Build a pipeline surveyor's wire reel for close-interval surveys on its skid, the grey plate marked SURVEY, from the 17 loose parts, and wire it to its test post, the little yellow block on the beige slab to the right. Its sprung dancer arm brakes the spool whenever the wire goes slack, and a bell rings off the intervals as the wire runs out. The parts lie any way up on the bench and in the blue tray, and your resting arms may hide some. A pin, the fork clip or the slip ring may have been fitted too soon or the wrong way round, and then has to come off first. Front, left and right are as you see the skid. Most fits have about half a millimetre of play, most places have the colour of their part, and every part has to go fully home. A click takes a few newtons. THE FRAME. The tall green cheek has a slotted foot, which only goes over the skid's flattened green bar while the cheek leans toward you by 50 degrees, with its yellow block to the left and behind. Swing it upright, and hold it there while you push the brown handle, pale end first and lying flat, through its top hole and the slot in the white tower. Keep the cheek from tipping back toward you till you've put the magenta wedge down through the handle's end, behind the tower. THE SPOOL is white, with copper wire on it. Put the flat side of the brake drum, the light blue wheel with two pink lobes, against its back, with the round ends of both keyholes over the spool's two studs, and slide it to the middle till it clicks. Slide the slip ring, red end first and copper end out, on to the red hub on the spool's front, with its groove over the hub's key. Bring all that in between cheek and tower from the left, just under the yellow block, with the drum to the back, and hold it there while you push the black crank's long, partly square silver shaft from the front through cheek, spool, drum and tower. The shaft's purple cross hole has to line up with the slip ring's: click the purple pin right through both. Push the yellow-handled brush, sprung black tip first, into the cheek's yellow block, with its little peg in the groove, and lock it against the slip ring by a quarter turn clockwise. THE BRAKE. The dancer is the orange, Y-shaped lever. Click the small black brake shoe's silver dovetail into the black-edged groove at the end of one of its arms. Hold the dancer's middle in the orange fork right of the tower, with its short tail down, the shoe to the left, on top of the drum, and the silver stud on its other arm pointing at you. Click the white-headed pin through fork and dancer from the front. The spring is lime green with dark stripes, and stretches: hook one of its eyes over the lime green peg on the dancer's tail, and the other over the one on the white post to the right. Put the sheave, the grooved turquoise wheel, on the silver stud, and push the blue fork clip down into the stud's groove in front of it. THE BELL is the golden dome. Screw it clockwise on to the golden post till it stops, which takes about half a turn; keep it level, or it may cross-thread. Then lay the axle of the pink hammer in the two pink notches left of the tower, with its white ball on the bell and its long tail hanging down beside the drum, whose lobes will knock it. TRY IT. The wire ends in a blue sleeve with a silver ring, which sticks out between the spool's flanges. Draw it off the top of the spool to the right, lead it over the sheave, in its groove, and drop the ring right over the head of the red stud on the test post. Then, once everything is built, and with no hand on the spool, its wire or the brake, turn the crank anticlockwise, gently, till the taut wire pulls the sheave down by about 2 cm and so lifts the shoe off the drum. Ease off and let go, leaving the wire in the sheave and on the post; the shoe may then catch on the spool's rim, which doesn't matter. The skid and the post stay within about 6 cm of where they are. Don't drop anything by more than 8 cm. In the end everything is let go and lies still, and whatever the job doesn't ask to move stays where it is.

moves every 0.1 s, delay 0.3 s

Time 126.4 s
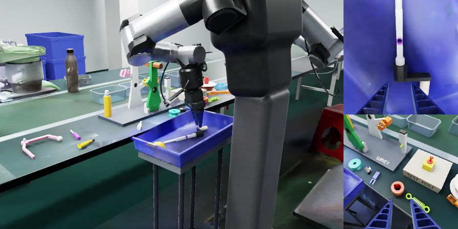C519 R566569627419557511514500599028e657543567 L530618550512599496471507595035e474530508

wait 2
L491504497501500500500e497499490
L473510491503500501500e492498473
L469512488504499502500e492498469
L485507492e497499483
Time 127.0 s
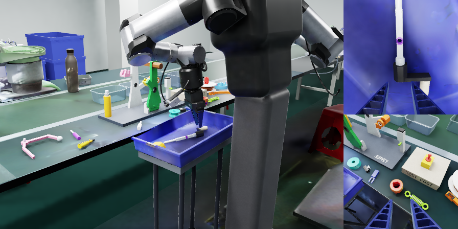C519 R567569627419557512514500599028e657543567 L530618550512599496471507595035e474530506

L500502498
hold
hold
hold
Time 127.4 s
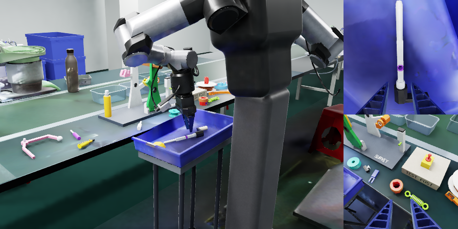C519 R567569627419557512514500599028e657543567 L521622546510600500470503595035e472530498

L502506501497501498490
L502511502495501496490
L499513503497500497494
L499512501
L501508499
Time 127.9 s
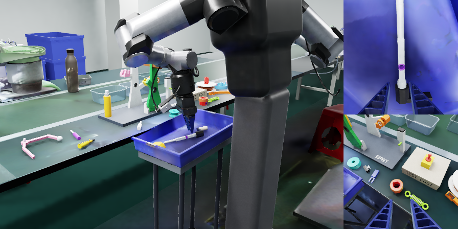C519 R567569627419557512514500599028e657543567 L522623546513599497471506596029e472530499

L501508498
L501509499
L501510498
L501506499
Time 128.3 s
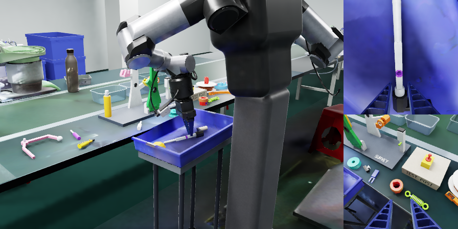C519 R567569627419557512514500599028e657543567 L522627547514599496471508595026e473532501

L500503499499500500474
L500502499499500500474
L499500498499500500488
L499500499499500500491
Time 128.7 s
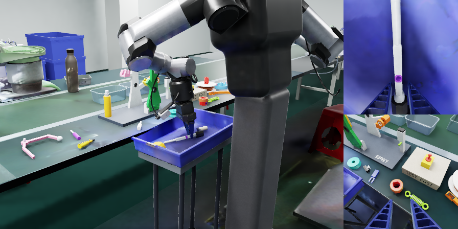C519 R567569627419557512514500599028e657543567 L522630547514599496471508595012e474533501

L499500499499500500491
L499501499500500501491
L499495499
L500488499
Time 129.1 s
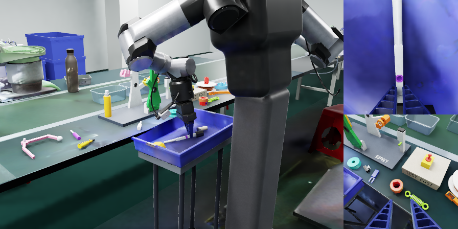C519 R567569627419557512514500599028e657543567 L523630547515599495471509595010e474533501

L499485500
L499485501
L500487500
L500492501
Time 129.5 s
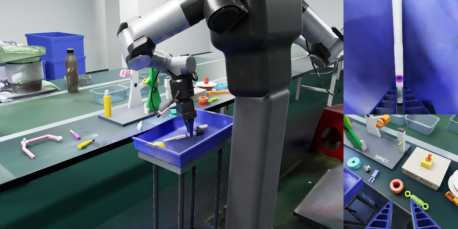C519 R567569627419557512514500599028e657543567 L522626547514599495471509595010e473532501

L500497501
hold
hold
R499500500500499500500e500500500
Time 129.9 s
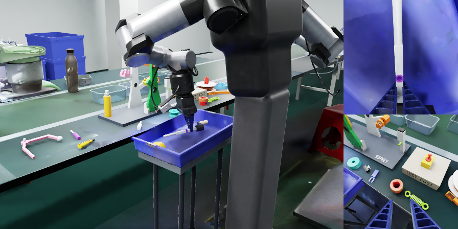C519 R567569627419557512514500599028e657543567 L522623547514599495471509595010e472530501

R496501498502497501500e499501502
R492501496504494501500e498503502
R489502494505492501500e497504505
R485502492507489501500e496505508
R482503490508487502500e495505510
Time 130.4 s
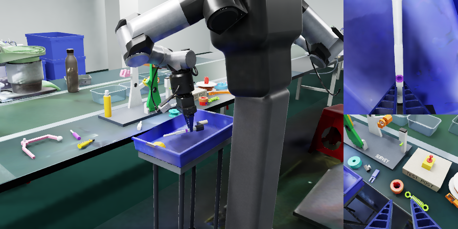C519 R565570626418557509510497600028e657543568 L522623547514599495471509595010e472530501

R480504488509484502500e494506511
R478504486511482502500e493506513
R476504483513481503500e493507513
R476504481513480504500e492506512
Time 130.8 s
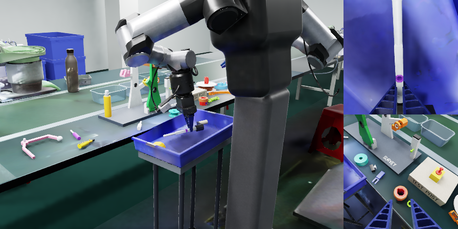C519 R559571622416555502493487599028e655545570 L522623547514599495471509595010e472530501

R475505479514479504500e491507514
R475505477515477505500e490507515
R475505475516476506500e490506515
R477505474516476506500e490506515
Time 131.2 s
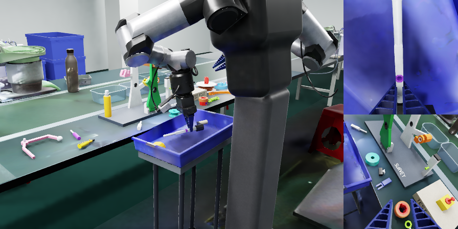C519 R549573614416552486463464586028e652548576 L522623547514599495471509595010e472530501

R478506472517476507500e489505515
R480507471517476507500e489505514
R482507470517476507500e489504515
R484506470517476508500e489504515
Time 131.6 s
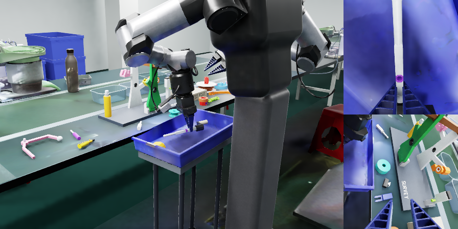C519 R539575603419550469442441556028e647550582 L522623547514599495471509595010e472530501

R486507471516476509500e489503514
R489508472515477509500e489503514
R491508473514479509500e490502513
R493508474514480508500e490502512
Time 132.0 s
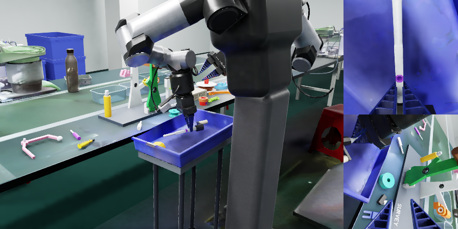C519 R533578591426551456436426521028e644552587 L522623547514599495471509595010e472530501

R495508476513481508500e490501512
R496507478512481508500e491501511
R498507481510484507500e491501510
R499507483509486506500e493500508
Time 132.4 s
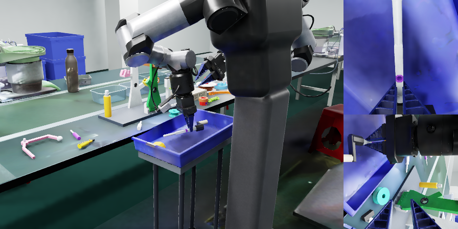C519 R530581580435553445446417485028e640552592 L522623547514599495471509595010e472530501

R500506486508488505500e494500507
R499504490506490505500e495500506
R500504493504493503500e496500504
R500503496502496502500e498500502
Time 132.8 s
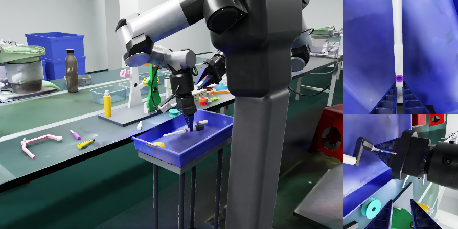C519 R530584571444556439462417460028e637553595 L522623547514599495471509595010e472530501

Re499500501
hold
hold
hold
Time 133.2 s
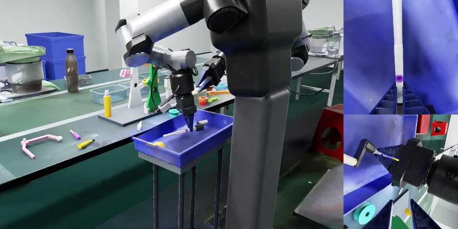C519 R530586569446556437468417454028e636553597 L522623547514599495471509595010e472530501

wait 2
L500495501502502498491e497495496
L503481502508508495491e489482486
L506462503516514491491e482467474
L514447500520518489491e481457466
L519442497521517490491e485455464
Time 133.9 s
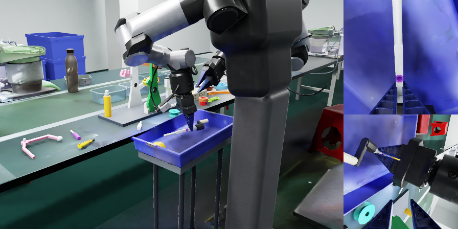C519 R530586569446556437468417454028e635553597 L523621547516599498474507596010e471527499

L522447495519515492491e491461468
L516465494512510495491e496475479
L508485496505504498491e499490491
L502497498
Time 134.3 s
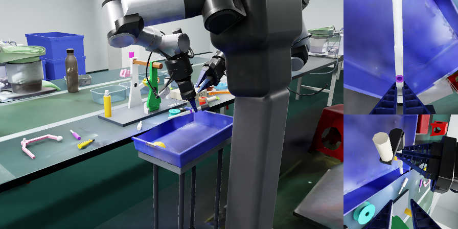C519 R530586569446556437468417454028e635553597 L528599548532593519497481598010e465513487

hold
hold
hold
hold
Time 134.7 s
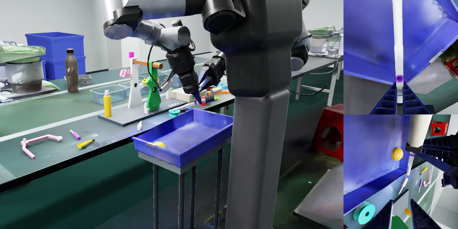C519 R530586569446556437468417454028e635553597 L531593547536590524502473596010e464507483

hold
L498501505502502500491e499498503
L492503517507507501491e498494508
L483505531513511503491e497489513
L473505541518513506491e497484516
L466503542520513509491e498482516
L466501537517511509491e499484513
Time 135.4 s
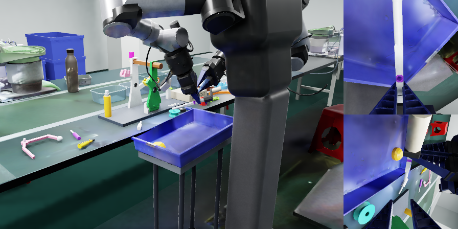C519 R530586569446556437468417454028e635553597 L529594553537588531512463592010e463504485

L476500524511507507491e499490509
L489500510504502503491e500496504
L498500501
L500500501
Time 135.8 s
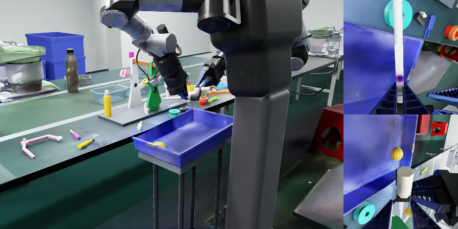C519 R530586569446556437468417454028e635553597 L518594567534583545529445578010e463499489

hold
hold
R497503498501499501508
R495506495501498502508
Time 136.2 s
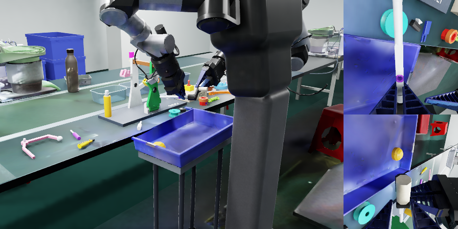C519 R530586569446556437468417454028e635553597 L516594568534582546531444577010e463498490

R496505496501499501505
R496505496501500501505
R495505495500500501505e498499503
R496505495500499501500e498499504
R497504496
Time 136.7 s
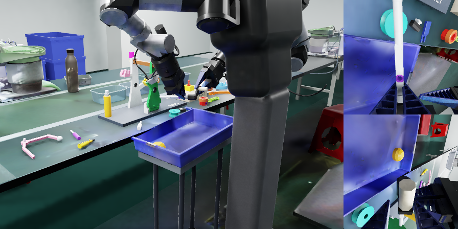C519 R528588568446556437470418452036e634553596 L516594568534582546531444577010e463498490

R496504496
R496503495
R497503496
R497502496
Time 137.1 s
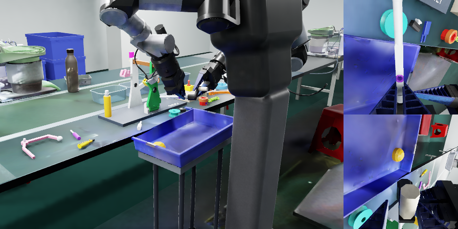C519 R527589566446556437472417451039e634553597 L516594568534582546531444577010e463498490

R497502497
R497502497
R497502497
R497502497
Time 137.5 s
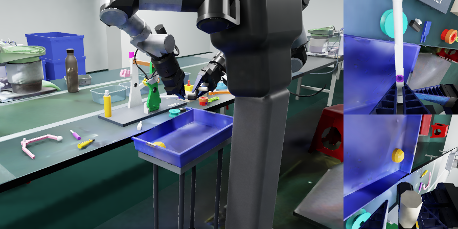C519 R526591565446556437472417451039e633554596 L516594568534582546531444577010e463498490

R497502498
R498501499
R498501498
R498501498
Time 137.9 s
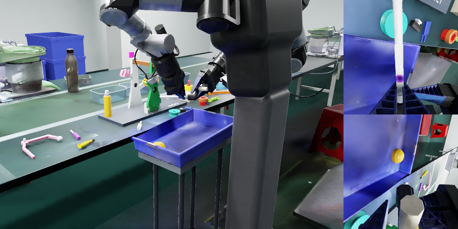C519 R525592564446556437472417451039e632555595 L516594568534582546531444577010e463498490

R497502497
R497502498
R497501497
R497501498
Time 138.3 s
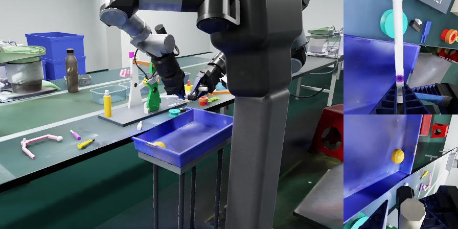C519 R524592563446556437472418451039e631555595 L516594568534582546531444577010e463498490

R498502497
R499502498
R499500499499500500461
R499500500499500500461
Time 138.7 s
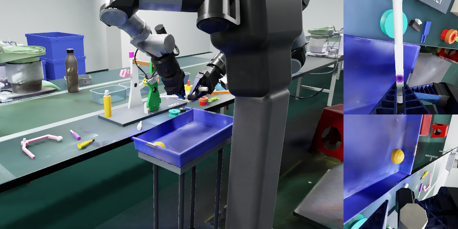C519 R523593562446556437472417451039e630556595 L516594568534582546531444577010e463498490

R500502501501500499476
R501502501501501499477
R501502501500500500477
R501501501500500500477
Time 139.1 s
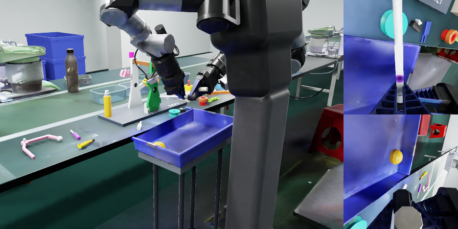C519 R523593562446555436472417452024e630556594 L516594568534582546531444577010e463498490

hold
hold
hold
hold
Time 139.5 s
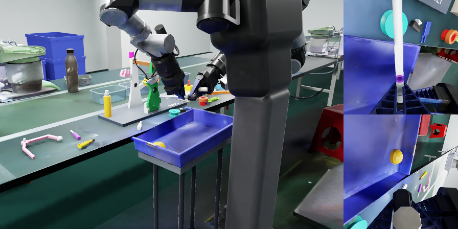C519 R523593562446555436472417452024e630556594 L516594568534582546531444577010e463498490

L500500499500500500516
L500500499500500500516
L500500500500500500513
R498497498
R498498499
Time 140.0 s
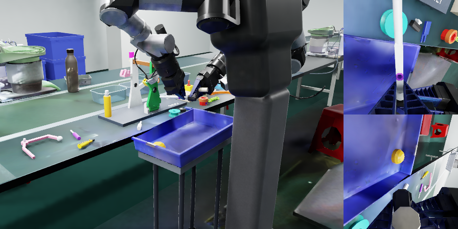C519 R523594562446556437471418451024e630556594 L516594568534582546531444577023e463498490

R499498499
R499499499
L498496497
L496491495
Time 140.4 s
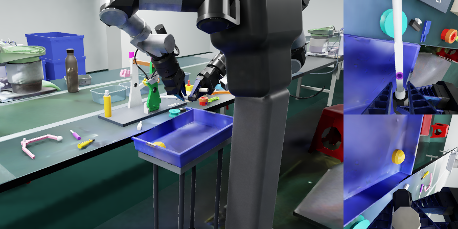C519 R523594562446556437472417451024e630556594 L516594568534582546531444577025e463498490

L495488493
L496488492
L498492495e501499489
L498493495e501500489
L497490493
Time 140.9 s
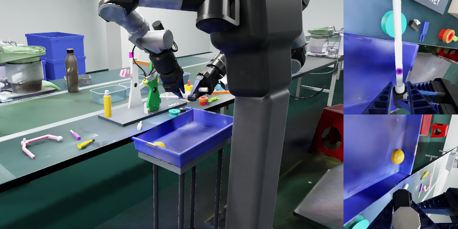C519 R523593562446556437472417451024e630556594 L514590566534582546531444577025e463495487

L495488493
L496487493
L497492496
L499497498
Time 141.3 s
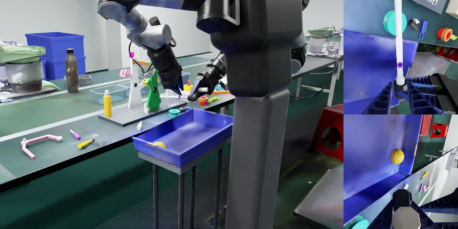C519 R523593562446556437472417451024e630556594 L513586564534582546531444577025e463493482

hold
hold
hold
hold
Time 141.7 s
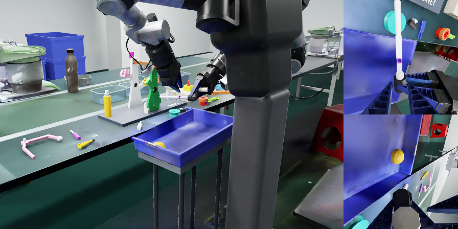C519 R523593562446556437472417451024e630556594 L512584563534582546531444577025e463491480

R499500497500499500490e498500501
R498500490502496500490e493501505
R496501481505491500490e485501509
R496503472508486501490e478501514
R497505466510483502490e472500517
R500509464513480501490e467498519
